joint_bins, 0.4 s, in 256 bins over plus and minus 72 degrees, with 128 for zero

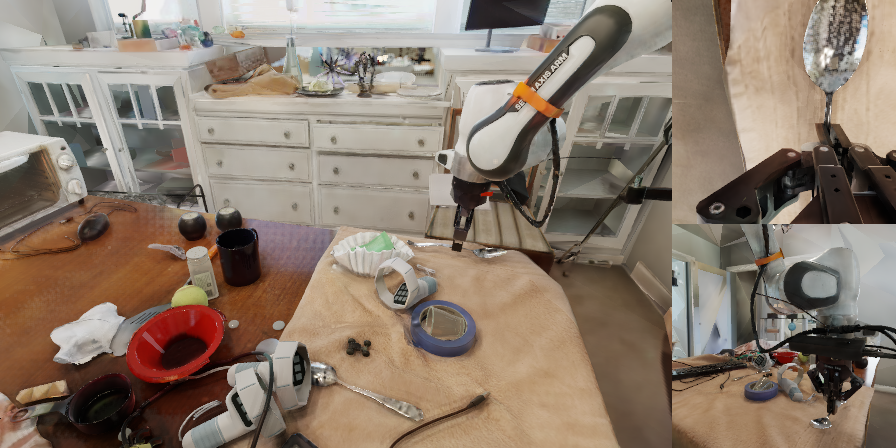R joints -21 23 0 -128 2 153 -33, 515 -195 41, 3 1 -100, -18 98 0, 7. Camera 384 532 507, 45 -73 -51, -85 -52 -1

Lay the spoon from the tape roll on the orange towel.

128 129 128 128 128 129 128 0
